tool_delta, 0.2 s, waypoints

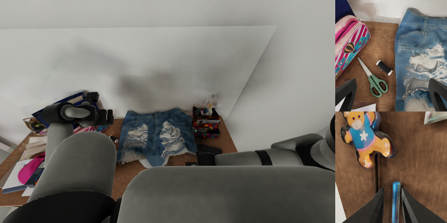R 104 655 162, -11 99 0, 0 0 100, 21. L -316 438 370, -8 81 58, 99 1 13, 89. Base. Camera 674, 0 72 69, 100 1 0

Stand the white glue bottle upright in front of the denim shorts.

R510496482501502500501 L500500500500500500500 B500500500
